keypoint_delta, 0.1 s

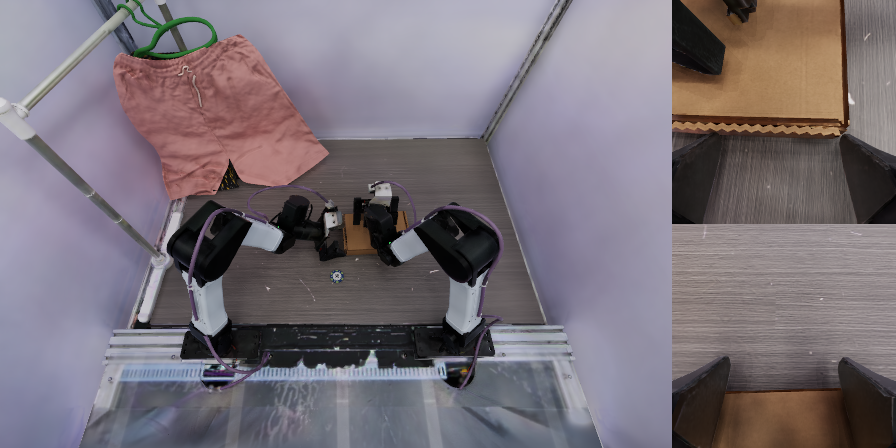R 108 812 523, -2 31 95, 100 -1 2, 78. L 6 828 415, 91 41 10, 11 1 -99, 89. Camera 855, -1 87 49, 100 1 0

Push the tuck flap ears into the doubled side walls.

R501508501492507494501508498 L498502500500500502501504493
